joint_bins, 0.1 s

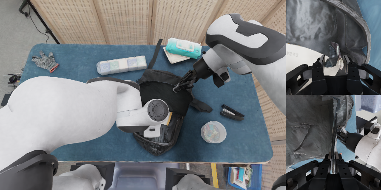R joints 0 0 -2 -130 36 101 50, 415 -127 243, -34 59 -73, -80 21 55, 5. L joints 5 8 -42 -154 41 158 52, 312 -7 60, 13 10 -99, -14 99 8, 36. Camera 135 1 841, 36 2 -93, 9 -100 1

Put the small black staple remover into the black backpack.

128 128 128 128 128 128 128 0 127 131 130 129 136 128 124 1
